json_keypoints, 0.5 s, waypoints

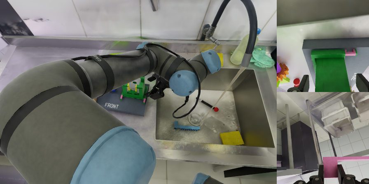R -319 223 318, 21 83 -51, -92 35 19, 25. L 466 28 341, 7 64 -76, -99 11 0, 75. Camera 73 10 1020, 47 8 -88, 9 -100 -4
{"right": {"points": [-343.9, 123.1, 379.5, -298.1, 215.1, 313.7, -339.5, 230.7, 322.1]}, "left": {"points": [458.0, -49.4, 432.2, 418.7, 32.7, 340.7, 513.3, 22.7, 340.6]}}

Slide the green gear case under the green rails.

{"right": {"points": [-343.7, 122.8, 379.4, -309.5, 219.3, 315.9, -327.9, 226.2, 319.7]}, "left": {"points": [309.9, -21.8, 554.2, 268.8, 70.0, 473.4, 354.8, 37.8, 448.9]}}
